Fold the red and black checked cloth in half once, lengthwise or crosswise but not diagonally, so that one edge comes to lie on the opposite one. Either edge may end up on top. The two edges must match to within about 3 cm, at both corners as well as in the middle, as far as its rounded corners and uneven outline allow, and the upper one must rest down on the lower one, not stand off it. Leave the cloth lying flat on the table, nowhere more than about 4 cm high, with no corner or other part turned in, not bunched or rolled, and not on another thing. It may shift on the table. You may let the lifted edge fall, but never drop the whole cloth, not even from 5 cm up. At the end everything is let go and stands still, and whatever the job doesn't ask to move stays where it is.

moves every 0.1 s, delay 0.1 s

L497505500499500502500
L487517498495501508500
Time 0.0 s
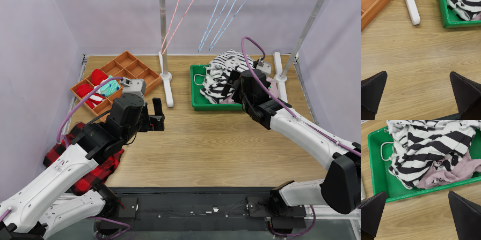C561 R554671376506550586595523480095 L473658341524555580597478486094

L472536494490503517500
L455555488483505527500
L441570479476508534500
L433575466470513537500
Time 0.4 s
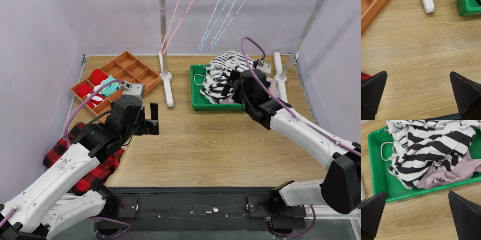C561 R554671376506550586595523480095 L465668340515565574599491488094

L429574452464517536500
L431567440460520531500
L438557432458522525500
L448546429458522518500
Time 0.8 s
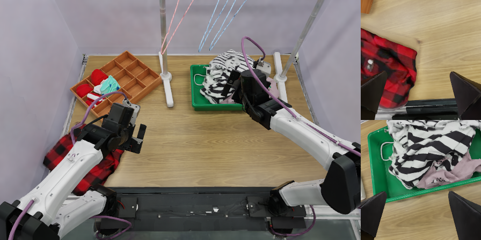C561 R554671376506550586595523480095 L444691328496588547596517477094

L460535432461521511500
L471524442467518506500
L482514456476514502500
L490506472485510500500
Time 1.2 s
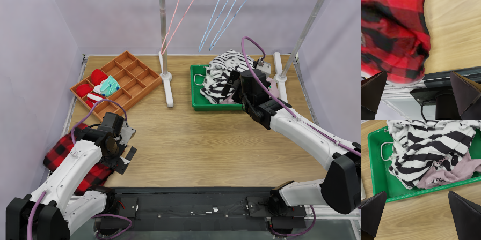C561 R554671376506550586595523480095 L432702311489598515589517457094

L495501483491507500500
L497500489494505500500
L498500491495503500500
L498500492496502500500
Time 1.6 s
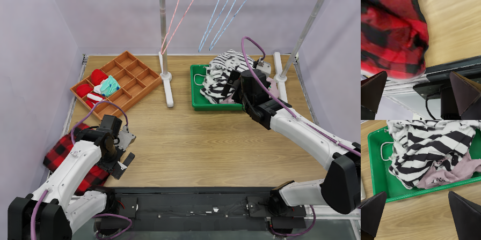C561 R554671376506550586595523480095 L430703307489599509586514451094

L498500492496501500500
L498500493496501500500
L499500494
L499500496
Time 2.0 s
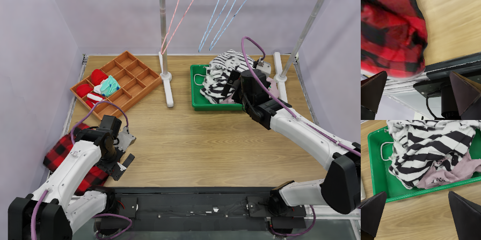C561 R554671376506550586595523480095 L430703306489599507585513449094

hold
hold
hold
hold
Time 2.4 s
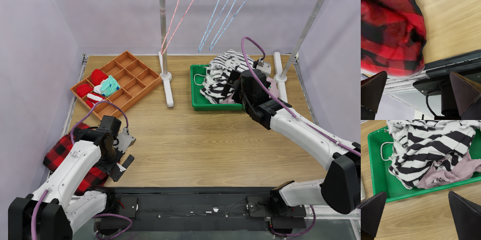C561 R554671376506550586595523480095 L430703305489599506585512448094

L499515504501501500460
L498529507501503500460
L498528507501503500473
L500524513504502499500
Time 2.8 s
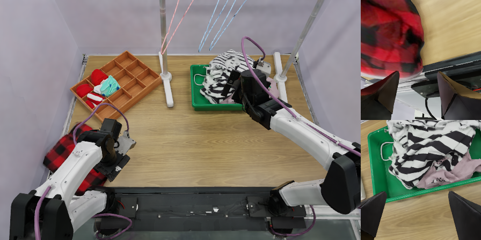C561 R554671376506550586595523480095 L429707303488599501584510447055

L502519517507502499500
L502516516508501499500
L502514513506501499500
L502507513505501499460
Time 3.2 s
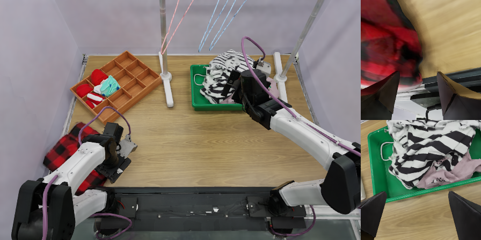C561 R554671376506550586595523480095 L428714303488599501584510446055

L502504512505501499460
L505503510505500498460
L508505508503500496475
L508505508504500496477
